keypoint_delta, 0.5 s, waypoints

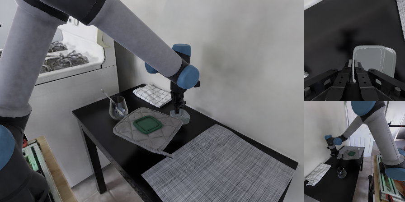R 124 467 665, 1 100 -6, 28 -6 -96, 4. Camera 527, 0 53 85, 100 -1 0

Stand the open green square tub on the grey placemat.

R604495390503500498495501505
